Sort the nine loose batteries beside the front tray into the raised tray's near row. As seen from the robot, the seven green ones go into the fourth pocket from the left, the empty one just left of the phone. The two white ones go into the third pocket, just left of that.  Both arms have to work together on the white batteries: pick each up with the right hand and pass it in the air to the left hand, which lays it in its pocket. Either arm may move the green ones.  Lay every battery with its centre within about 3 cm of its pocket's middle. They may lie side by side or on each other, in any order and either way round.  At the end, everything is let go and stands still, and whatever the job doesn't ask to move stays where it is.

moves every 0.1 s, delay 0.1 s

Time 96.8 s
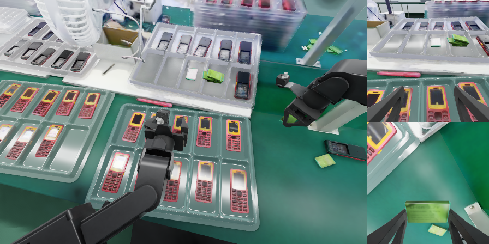C561 R576608316495600504571501570055e631526269 L488607317516526595599500483070e417603235

R452482556510483501490
R452484557509483501490
R452486557508483502490
R454488559509486502490
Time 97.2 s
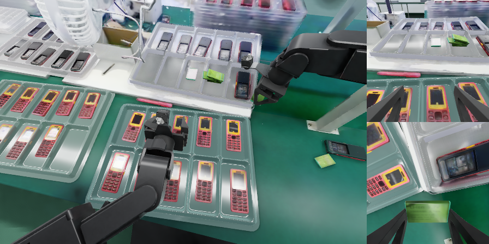C561 R554604335490599510549497587055e618527286 L488607317516526595599500483070e417603235

R455490559509488501490
R456494557507489500490
R456497557506490500490
R473506545505495499490
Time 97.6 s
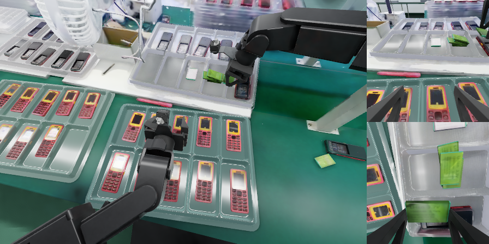C561 R533604354483597515530491595055e599528301 L488607317516526595599500483070e417603235

R490513533504500498490
R508515517
R514514509
R509509502
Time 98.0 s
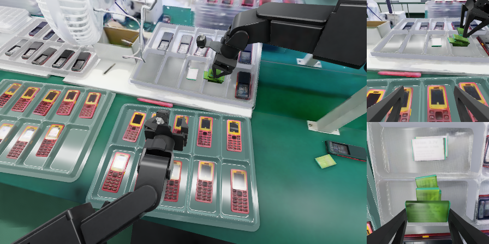C561 R528608365482597518527487595055e587530307 L488607317516526595599500483070e417603235

R506503501
R504499502
R503498502
R502498502
R503498502
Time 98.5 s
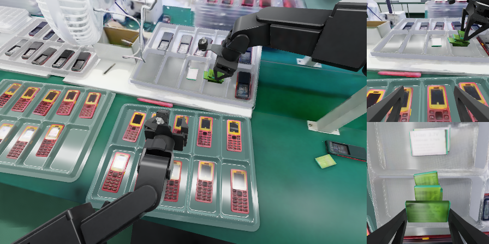C561 R529610365483597518527487595055e587531307 L488607317516526595599500483070e417603235

R502498501
R501498501
R501498501
R500498501
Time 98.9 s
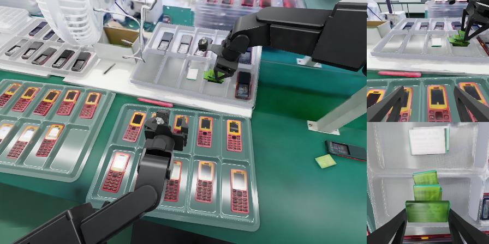C561 R529610365484597518527487595055e587531307 L488607317516526595599500483070e417603235

hold
R500499500500500501516
R500499500500500501515
R501499500500500500514
hold
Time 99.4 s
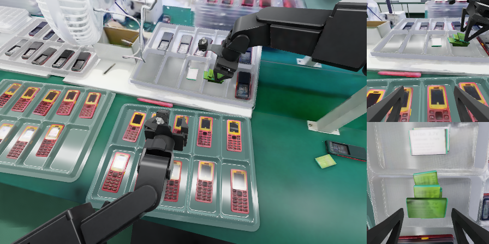C561 R529610365483597518527487595068e587531307 L488607317516526595599500483070e417603235

hold
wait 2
R500492500
R499485499
R508474489500499500494
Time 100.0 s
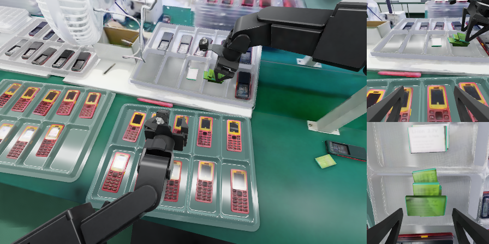C561 R530609365485597518527487595069e589530307 L488607317516526595599500483070e417603235

R514465479500498501494
R528473465499495500500
R537486454498493499500
R540497447497492499500
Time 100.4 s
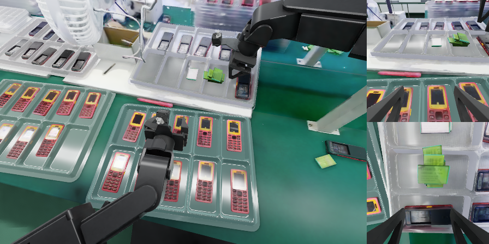C561 R541600356486597517524487596063e601525300 L488607317516526595599500483070e417603235

R541501445497492497500
R541504447497491496500
R540506447496490497500
R542508449496491497500
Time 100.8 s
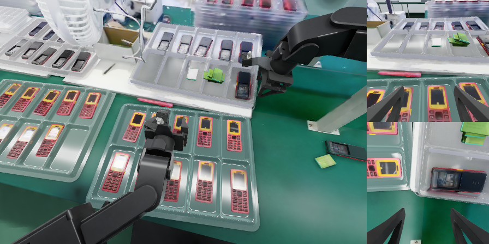C561 R559600336488599512513490599063e619522286 L488607317516526595599500483070e417603235

R544510449497492496500
R544512448496492496500
R542515446495491497500
R543518447495492496500
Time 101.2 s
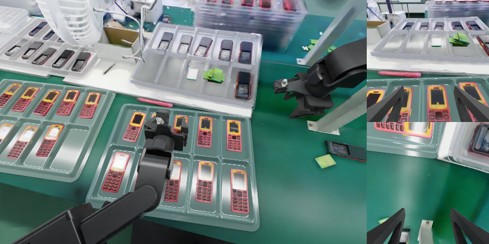C561 R578603318493599509500491600063e631519270 L488607317516526595599500483070e417603235

R543519448495493497500
R542522450495494498500
R543524451495495497500
R541531456495496497500
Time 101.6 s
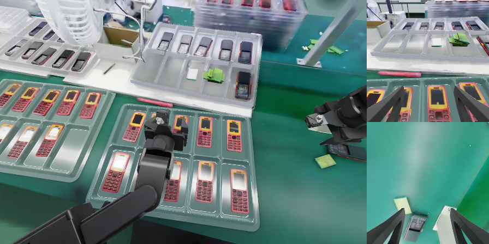C561 R598611300497600505489495599063e638518254 L488607317516526595599500483070e417603235

R538536461496497498500
R524538477496499499500
R514537493497501499500
R505528503
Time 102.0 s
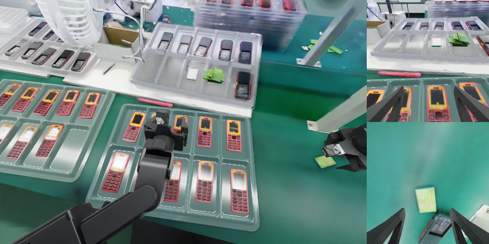C561 R610624289499600502485498599063e640519248 L488607317516526595599500483070e417603235

R500521501
R500511499
R501507498
R498504498
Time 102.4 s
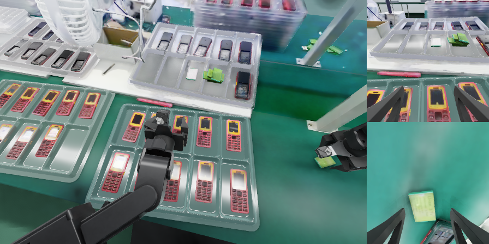C561 R612630290500600502485498599063e639522252 L488607317516526595599500483070e417603235

R498504498
R497504498
R497504498
R498503498
R500502498
